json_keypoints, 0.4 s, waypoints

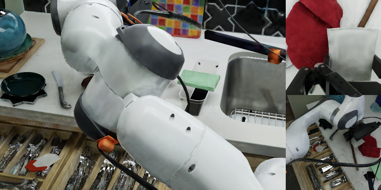R 569 -426 103, -4 -15 -99, -33 93 -13, 72. Camera -64 534 749, 42 -72 -55, -86 -50 0
{"arm": {"points": [574.2, -408.2, 221.6, 584.9, -469.0, 108.9, 554.1, -383.1, 97.2]}}

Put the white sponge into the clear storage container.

{"arm": {"points": [478.2, -543.7, 224.3, 467.7, -574.2, 105.9, 456.3, -523.7, 105.2]}}
